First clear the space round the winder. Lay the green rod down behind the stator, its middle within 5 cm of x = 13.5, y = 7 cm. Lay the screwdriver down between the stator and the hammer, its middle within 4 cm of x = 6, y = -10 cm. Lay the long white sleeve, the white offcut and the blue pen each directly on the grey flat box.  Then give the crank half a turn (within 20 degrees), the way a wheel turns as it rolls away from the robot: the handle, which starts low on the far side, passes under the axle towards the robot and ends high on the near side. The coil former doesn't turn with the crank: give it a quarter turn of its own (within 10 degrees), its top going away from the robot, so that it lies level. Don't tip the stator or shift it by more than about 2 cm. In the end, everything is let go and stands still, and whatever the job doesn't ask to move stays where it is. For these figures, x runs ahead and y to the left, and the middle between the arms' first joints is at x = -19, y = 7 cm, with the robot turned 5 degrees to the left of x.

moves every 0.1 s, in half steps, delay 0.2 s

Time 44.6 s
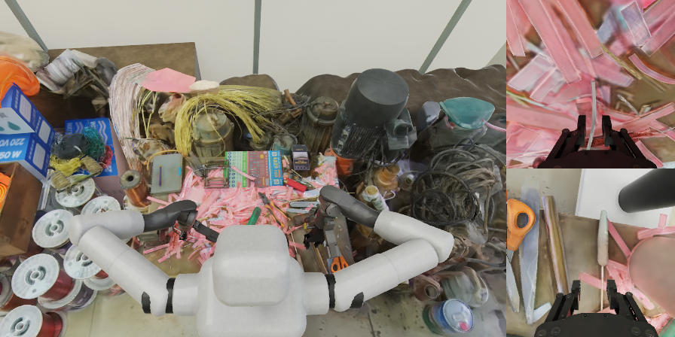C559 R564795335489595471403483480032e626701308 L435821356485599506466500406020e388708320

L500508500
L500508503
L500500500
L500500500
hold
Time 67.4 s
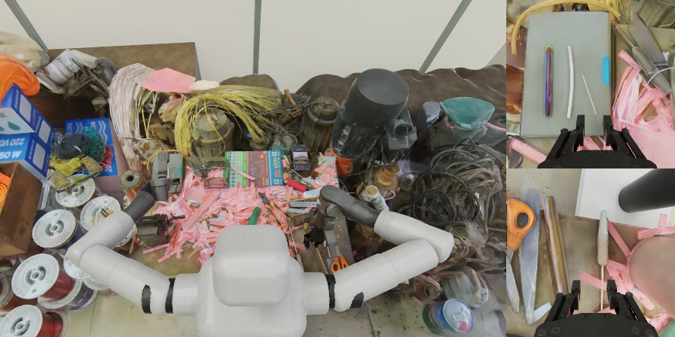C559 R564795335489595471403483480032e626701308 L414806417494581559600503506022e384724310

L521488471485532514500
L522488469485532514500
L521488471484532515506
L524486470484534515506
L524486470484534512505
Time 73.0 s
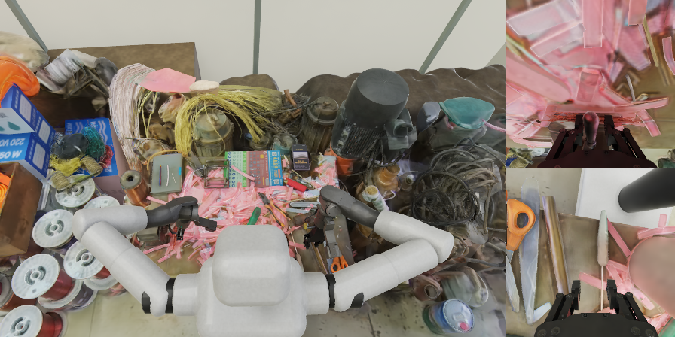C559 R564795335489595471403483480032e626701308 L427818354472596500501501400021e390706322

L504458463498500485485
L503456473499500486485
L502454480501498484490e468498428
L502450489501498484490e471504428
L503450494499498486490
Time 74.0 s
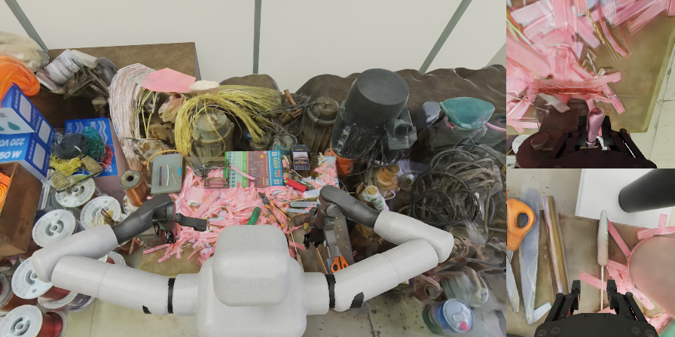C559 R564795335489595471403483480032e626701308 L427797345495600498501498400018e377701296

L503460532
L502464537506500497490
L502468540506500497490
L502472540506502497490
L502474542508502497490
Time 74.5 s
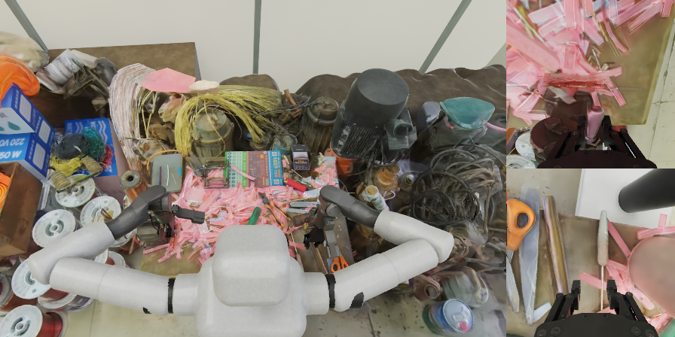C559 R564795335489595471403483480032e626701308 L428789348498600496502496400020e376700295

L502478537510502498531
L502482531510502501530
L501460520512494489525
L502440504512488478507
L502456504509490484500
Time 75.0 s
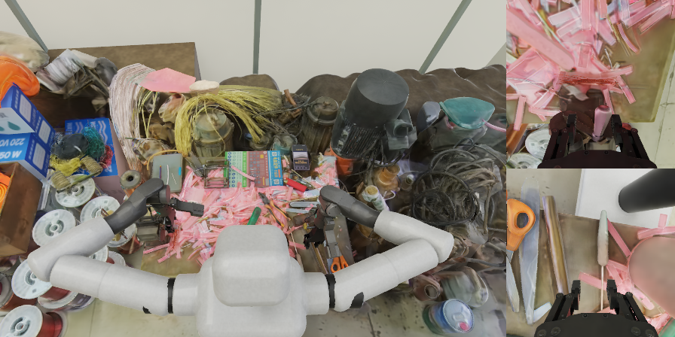C559 R564795335489595471403483480032e626701308 L428784354501600500501500400046e377699295

L503484503504496496500
L503498497
hold
hold
hold
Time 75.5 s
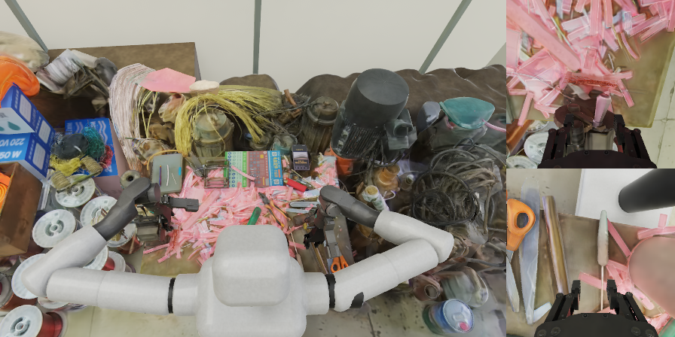C559 R564795335489595471403483480032e626701308 L428777354509600504507504400049e375702286

L498490511509500490493
L496482523520498481493
L493476526526496475486
L491476522527496473490
L474476517522486479487
L461476511513478485492
L448478498507474493490
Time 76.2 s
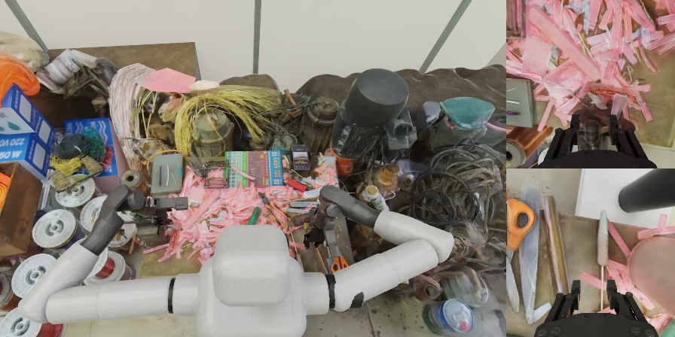C559 R564795335489595471403483480032e626701308 L426773359525594522512520403033e375710273

L438484485500472497494
L435488479499470499492e511504448
L434488478499470499495e512492451
L431494472496470499492
L432494474496470499495
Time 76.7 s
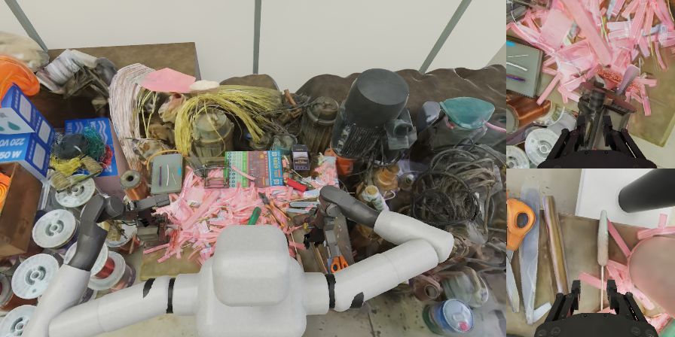C559 R564795335489595471403483480032e626701308 L412768357524592532535522409020e377716259

L432492477497470500493
L434490475497472500495e512474463
L434490475497472497495e512464463
L429494471494470500500
L428494475497470500500
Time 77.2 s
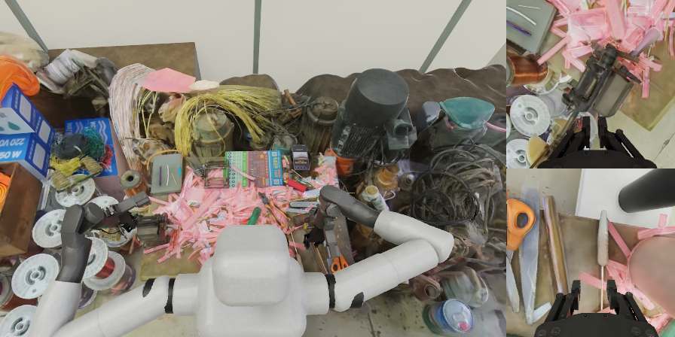C559 R564795335489595471403483480032e626701308 L396766351517592534557519420009e381714249

L431492478497470500500
L428494484496470499494e505464486
L429496490496470499494e501454493
L425502494494470500500
L432502504496472499500
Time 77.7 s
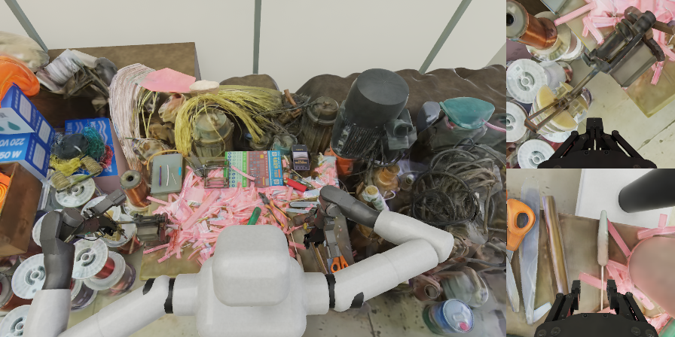C559 R564795335489595471403483480032e626701308 L379764346508593535576517437000e382710244

L456502519499482499500
L477500528500492500500e487480526
L493502532e487476529
L494504530
L501502538
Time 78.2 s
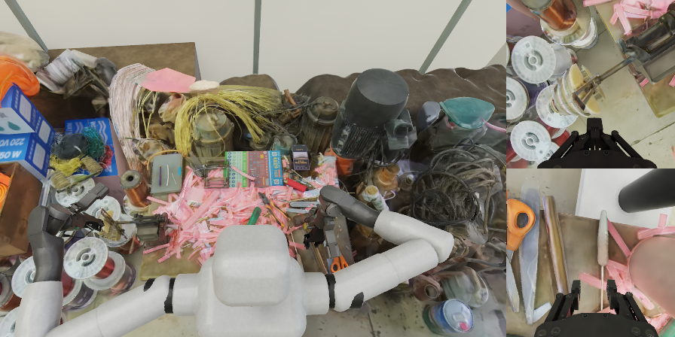C559 R564795335489595471403483480032e626701308 L367764350503594534585515450000e380705249

L501500547
L502502558500502497500
L501506565501502496500
L499514567
L499522564501500496500
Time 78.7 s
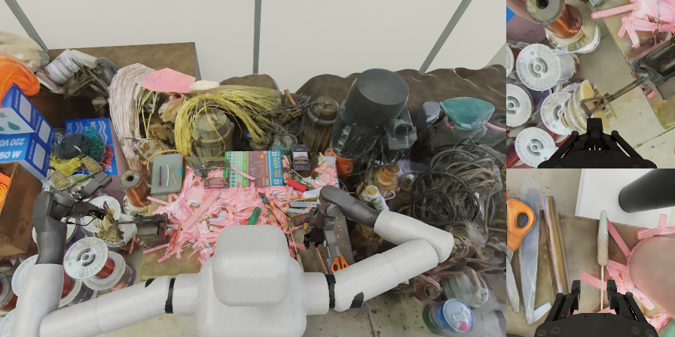C559 R564795335489595471403483480032e626701308 L367764361504594534585514450000e377704259

L502528561
L500534559501500496500
L500542554501502496500
L498550547501502496500
L499556540
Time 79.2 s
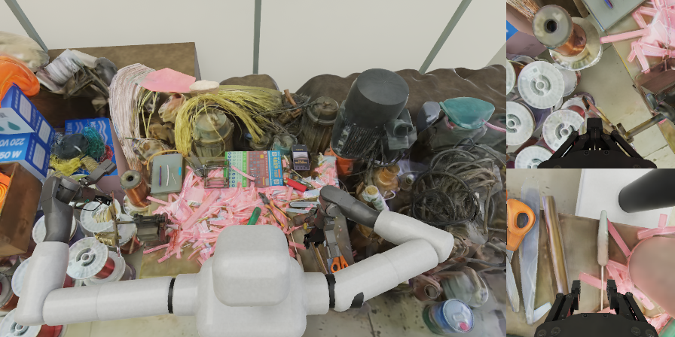C559 R564795335489595471403483480032e626701308 L367770377508593535586512450000e374705274

L499560534498500496500
L499564528
L498568523500500497500
L501562514500500497500
L499556507498500496500
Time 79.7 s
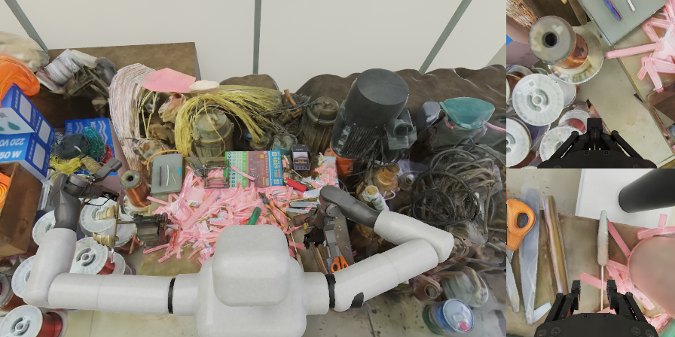C559 R564795335489595471403483480032e626701308 L367783387511592537586510449000e374707284

L497520503
L497490500
L499448489500500500515
L502420477501500501515
L500412473503500500532
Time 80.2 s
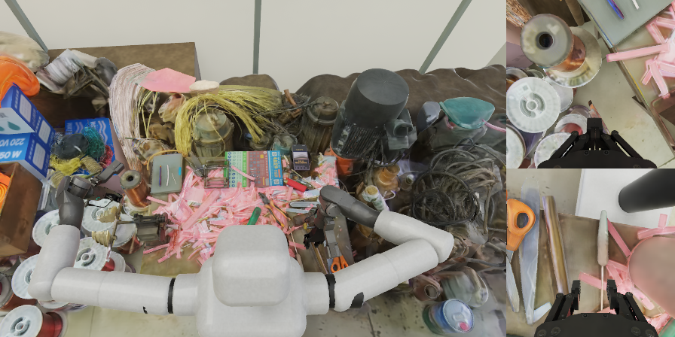C559 R564795335489595471403483480032e626701308 L367789387513593535586507449001e375708287

L501418472503500500522
L499452483503500500514
L501482499
hold
hold
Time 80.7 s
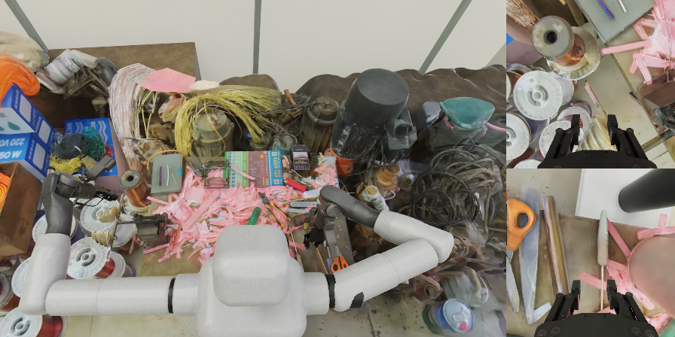C559 R564795335489595471403483480032e626701308 L367773382513592536586508449034e374706279

hold
hold
hold
hold
hold
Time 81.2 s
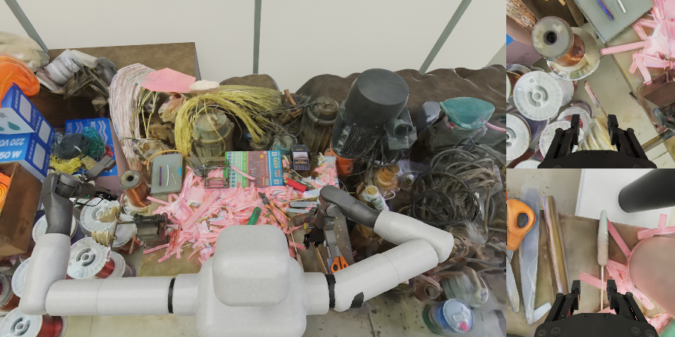C559 R564795335489595471403483480032e626701308 L367773382513592537586508449034e374706279

hold
hold
hold
hold
hold
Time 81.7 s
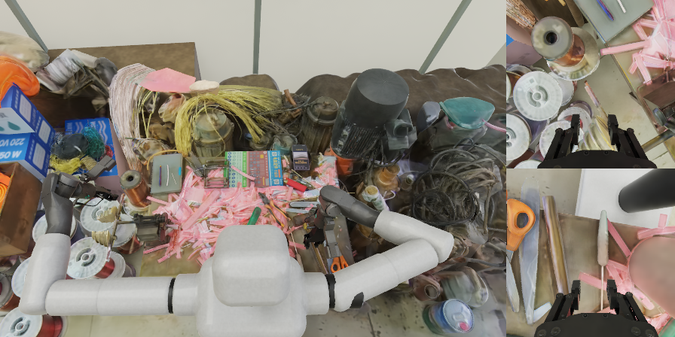C559 R564795335489595471403483480032e626701308 L367773382513592537586508449034e374706279

hold
hold
hold
hold
hold
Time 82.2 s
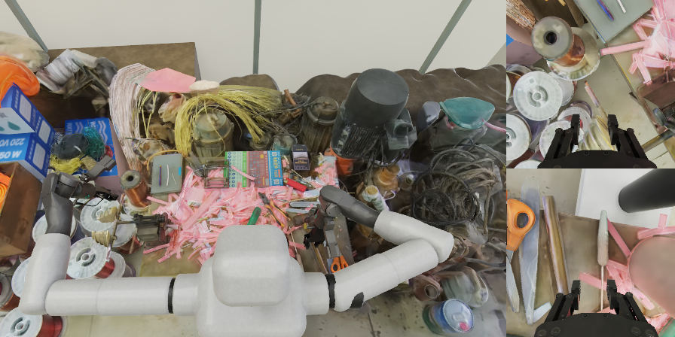C559 R564795335489595471403483480032e626701308 L367773382513592537586508449034e374706279

done
